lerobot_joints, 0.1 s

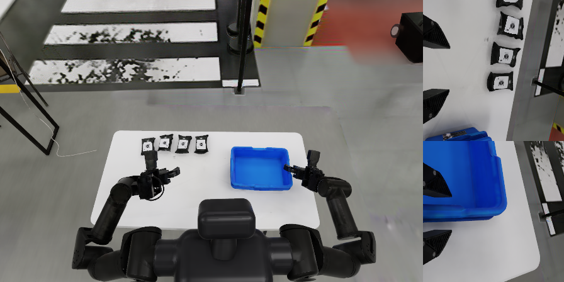R joints -2 -51 -2 -97 -76 48 -12, 504 -399 105, 65 16 -74, -5 -97 -25, 45. L joints -3 47 7 -133 123 57 69, 419 212 256, 63 -22 -74, -5 -97 25, 55. Camera -121 27 1334, 55 0 -84, -1 -100 0
{"right_j1.pos": -1.7, "right_j2.pos": -51.3, "right_j3.pos": -2.0, "right_j4.pos": -97.3, "right_j5.pos": -76.5, "right_j6.pos": 48.4, "right_j7.pos": -11.6, "right_grip.pos": 43, "left_j1.pos": -3.3, "left_j2.pos": 47.4, "left_j3.pos": 6.6, "left_j4.pos": -133.4, "left_j5.pos": 123.5, "left_j6.pos": 56.8, "left_j7.pos": 69.5, "left_grip.pos": 53}

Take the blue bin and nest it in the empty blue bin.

{"right_j1.pos": 2.2, "right_j2.pos": -52.8, "right_j3.pos": -5.9, "right_j4.pos": -100.5, "right_j5.pos": -79.2, "right_j6.pos": 49.0, "right_j7.pos": -12.9, "right_grip.pos": 45, "left_j1.pos": -3.3, "left_j2.pos": 47.4, "left_j3.pos": 6.6, "left_j4.pos": -133.4, "left_j5.pos": 123.5, "left_j6.pos": 56.8, "left_j7.pos": 69.5, "left_grip.pos": 54}
